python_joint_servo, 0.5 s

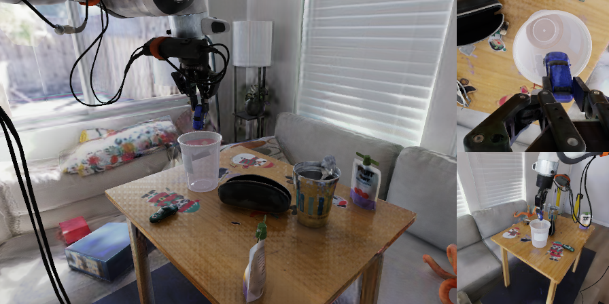R joints 1 7 13 -87 -1 102 1, 615 138 222, 13 4 -99, -25 97 0, 30. Camera 118 -456 411, 66 65 -38, 70 -71 -2
arm.servo_j([0.012, 0.114, 0.224, -1.527, -0.021, 1.776, 0.010])
arm.gripper.move(0.030)

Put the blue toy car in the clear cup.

arm.servo_j([0.009, 0.094, 0.220, -1.712, -0.018, 1.942, 0.003])
arm.gripper.move(0.000)
